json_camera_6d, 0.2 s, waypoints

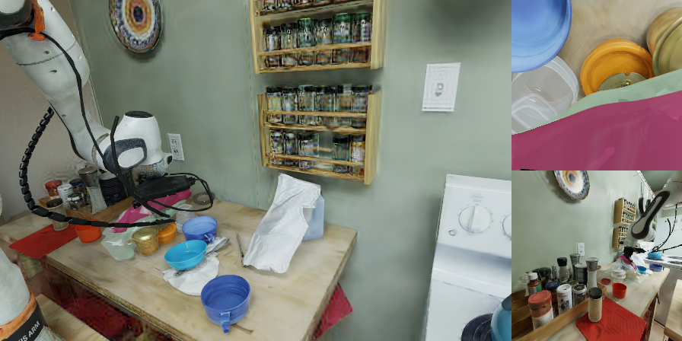R -303 152 952, -2 86 51, -87 23 -43, 10. Camera 527, -8 -93 -35
{"arm": {"position": [-0.303, 0.152, 0.952], "rotation": [0.492, 0.454, -0.743, -0.871, 0.234, -0.433], "gripper": 0.010}}

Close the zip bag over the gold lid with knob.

{"arm": {"position": [-0.303, 0.151, 0.954], "rotation": [0.491, 0.455, -0.742, -0.871, 0.230, -0.435], "gripper": 0.000}}
